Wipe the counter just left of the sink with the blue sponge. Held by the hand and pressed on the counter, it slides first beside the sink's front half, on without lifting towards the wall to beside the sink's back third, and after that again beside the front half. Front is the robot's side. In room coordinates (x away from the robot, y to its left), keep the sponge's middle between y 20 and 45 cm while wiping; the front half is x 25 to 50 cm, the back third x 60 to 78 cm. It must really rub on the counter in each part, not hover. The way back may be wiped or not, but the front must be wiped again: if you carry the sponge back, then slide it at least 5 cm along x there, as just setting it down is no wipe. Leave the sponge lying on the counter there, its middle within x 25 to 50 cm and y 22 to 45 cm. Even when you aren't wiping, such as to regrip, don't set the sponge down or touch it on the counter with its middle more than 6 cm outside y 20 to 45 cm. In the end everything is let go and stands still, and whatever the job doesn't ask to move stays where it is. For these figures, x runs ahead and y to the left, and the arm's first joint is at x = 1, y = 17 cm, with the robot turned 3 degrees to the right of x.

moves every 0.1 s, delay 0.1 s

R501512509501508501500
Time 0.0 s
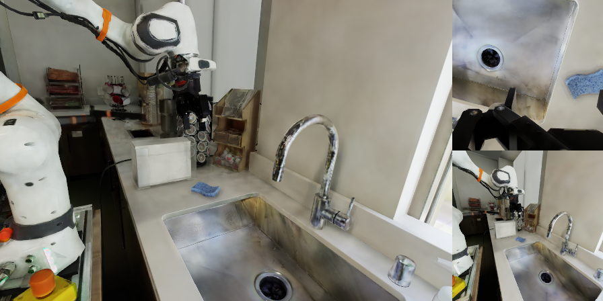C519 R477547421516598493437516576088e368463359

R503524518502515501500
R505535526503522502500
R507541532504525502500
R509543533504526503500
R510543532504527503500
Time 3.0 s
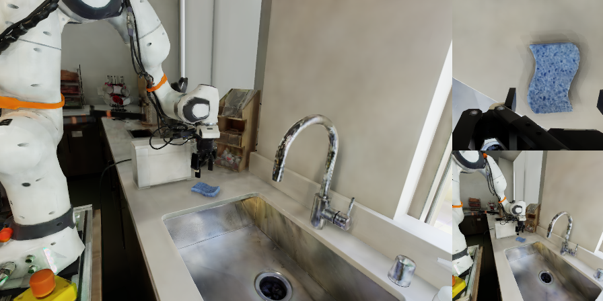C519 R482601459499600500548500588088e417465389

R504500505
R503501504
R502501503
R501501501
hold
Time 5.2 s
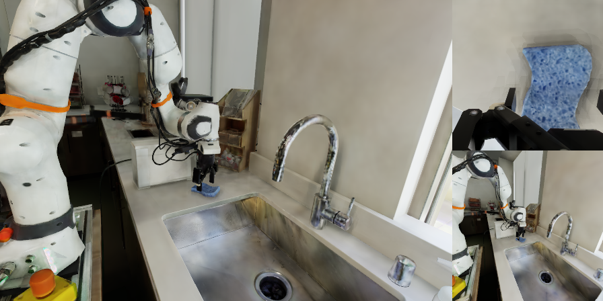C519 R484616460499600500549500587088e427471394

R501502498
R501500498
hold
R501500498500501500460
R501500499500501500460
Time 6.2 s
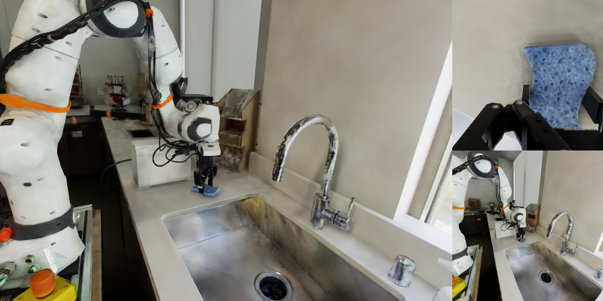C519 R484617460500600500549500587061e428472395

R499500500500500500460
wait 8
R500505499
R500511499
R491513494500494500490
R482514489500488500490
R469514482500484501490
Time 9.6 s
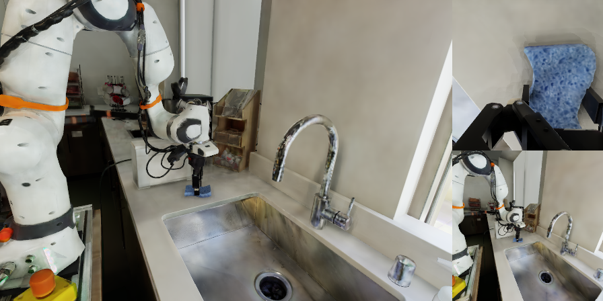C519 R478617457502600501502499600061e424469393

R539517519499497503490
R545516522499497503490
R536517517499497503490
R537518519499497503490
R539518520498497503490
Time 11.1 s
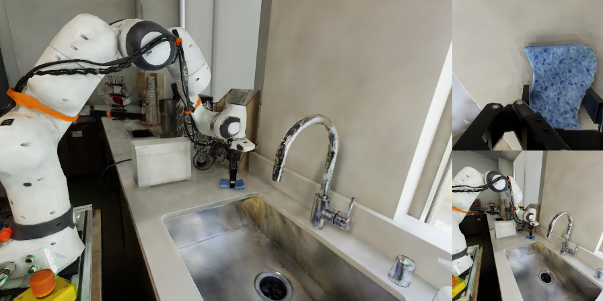C519 R514617477501600500503499600061e444488403

R538520520500497502490
R536521519500497502490
R529520515500497502490
R521520510500497502490
R503520500500498502490
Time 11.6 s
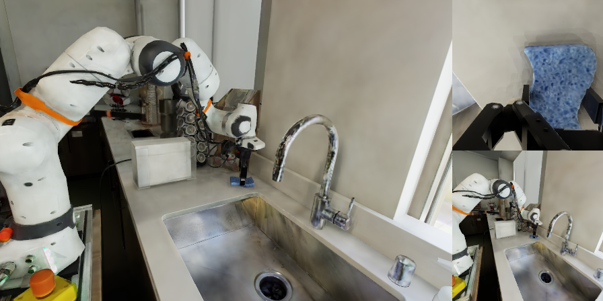C519 R525618484501600500502500600061e449495407

R489519491500498502490
R474517483500498502490
R461517475500498502490
R449517468499498503490
R451517468497498504490
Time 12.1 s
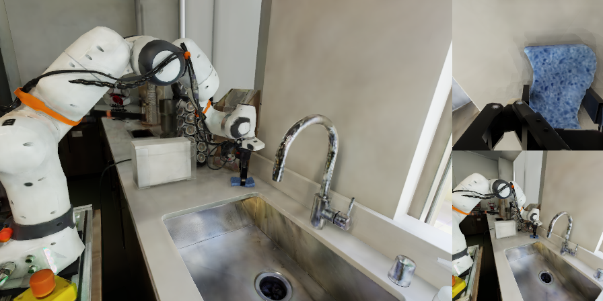C519 R523618483504600503501497600061e448494406

R444517463496499505490
R440518459496500506490
R436518456496500506490
R445518460496501506490
R444518460497501506490
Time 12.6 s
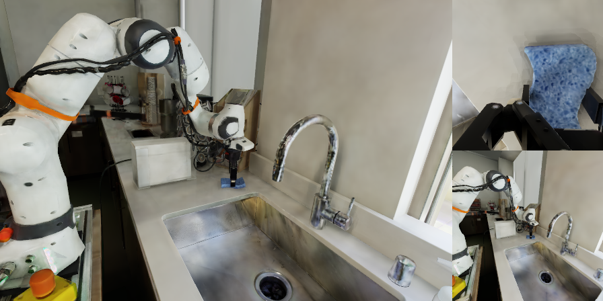C519 R511617477504600503499497600061e442486403

R442517459497501506490
R439516458497501505490
R448514463497501505490
R445515462497501506490
R443514463498500506490
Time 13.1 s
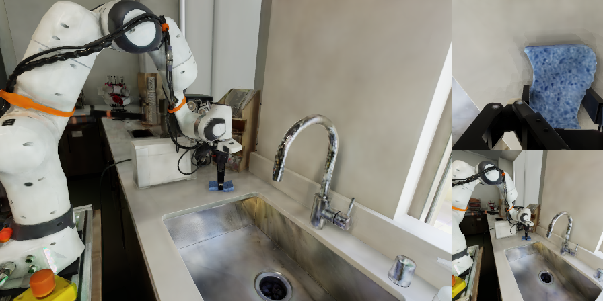C519 R499618469504600502500498600061e435478399

R439514462498500505490
R447513466498501505490
R445513465497501506490
R442513463497501506490
R439513462498501505490
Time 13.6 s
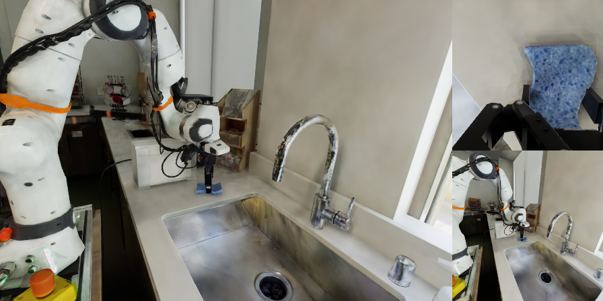C519 R485618461504600502499498600061e428472395

R449512467498501505490
R447512466497501505490
R448512467497501505490
R450512468498501505490
R453512470498501505490
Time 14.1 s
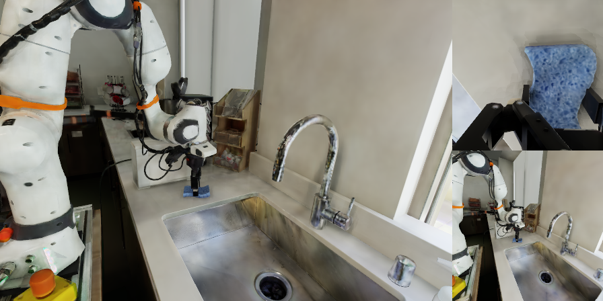C519 R474618455504600502499498600061e421468392

R457512473497501505490
R462511475497500504490
R466510478498500504490
R469510480498500504490
R472510482498501504490
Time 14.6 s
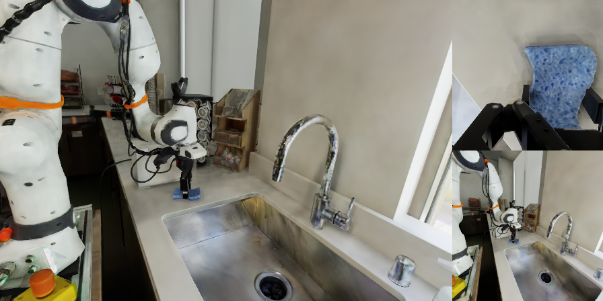C519 R466618450503600502500498600061e416465390

R473510483498500504490
R474511483498500504490
R475511484498500504490
R477511485498500504490
R479511487497500504490
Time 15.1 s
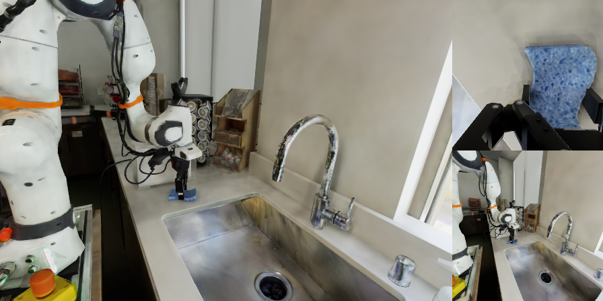C519 R462618448503600502500498600061e414464389

R481511488497500504490
R482511488497500504490
R500500500500500500490
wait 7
R500500500500500500528
R500500500500500500528
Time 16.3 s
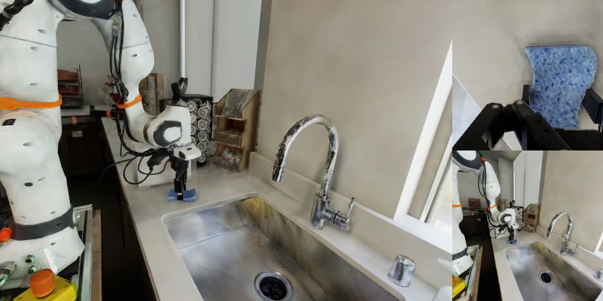C519 R462618447503600502500498600061e414464389

R500501500500500500528
R500500500500500500520
R500500500500500500511
hold
hold
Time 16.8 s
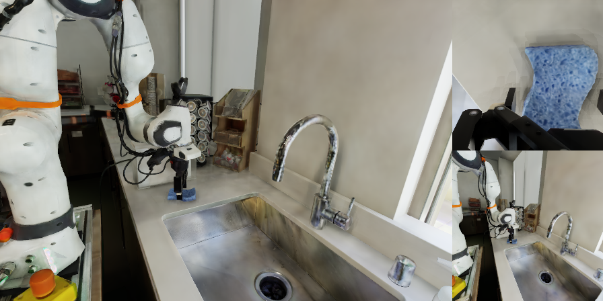C519 R462618447503600502500498600088e413464389

hold
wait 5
R500478499
R500456500
R500434499
R500418498
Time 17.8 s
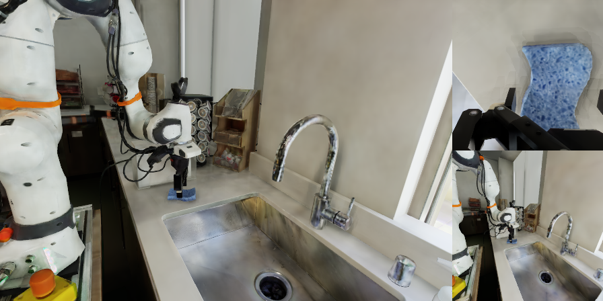C519 R462614448503600503501497600088e410463387

R498434497
R495456497
R491479497
R490493498500497503500
R490498499500498503500
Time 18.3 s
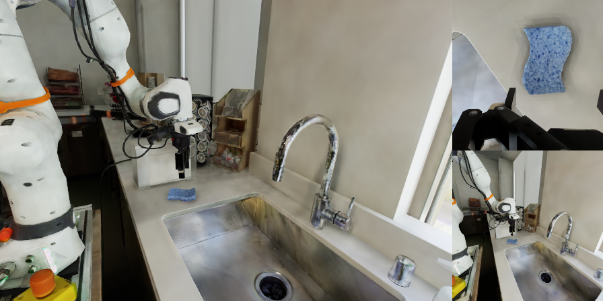C519 R464596447505600502501498600088e394459379

R493498500
R496496501
R499496500
R500497499
R501498499
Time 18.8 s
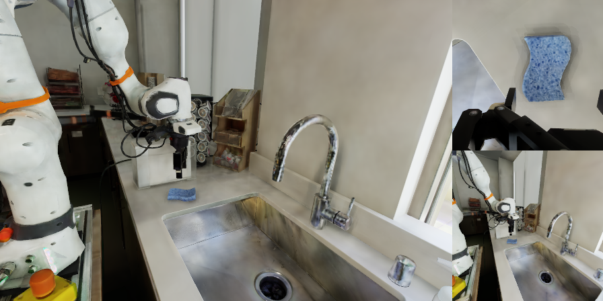C519 R462596448503600502500498600088e393459379

hold
hold
hold
hold
hold
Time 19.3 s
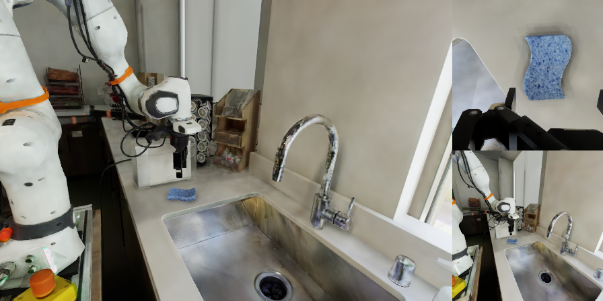C519 R462595447503600502500498600088e393459379

hold
hold
hold
hold
hold
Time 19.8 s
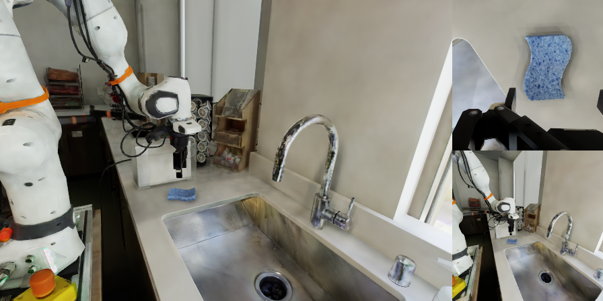C519 R462595447503600502500498600088e393459379

hold
hold
hold
hold
hold
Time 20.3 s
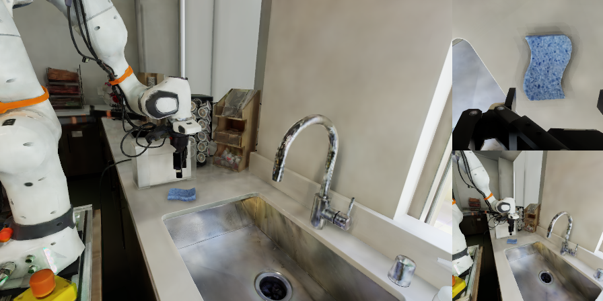C519 R462595447503600502500498600088e393459379

done
